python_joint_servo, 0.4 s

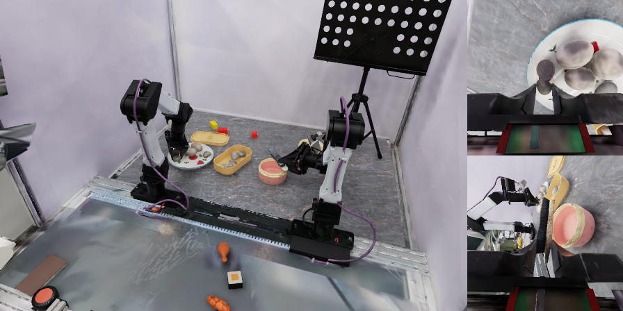R joints 4 92 20 44 -66 42, 246 -119 104, 30 94 -18, 33 -28 -90, 32. L joints 2 82 41 -35 -18 -34, 239 345 35, 23 32 -92, 64 -76 -11, 34. Camera -778 -256 817, 79 26 -56, 32 -95 0
right.servo_j([0.074, 1.597, 0.351, 0.775, -1.145, 0.726])
right.gripper.move(0.032)
left.servo_j([0.036, 1.431, 0.717, -0.603, -0.322, -0.600])
left.gripper.move(0.034)

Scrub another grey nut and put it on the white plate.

right.gripper.move(0.000)
left.servo_j([0.036, 1.431, 0.717, -0.603, -0.324, -0.600])
left.gripper.move(0.049)
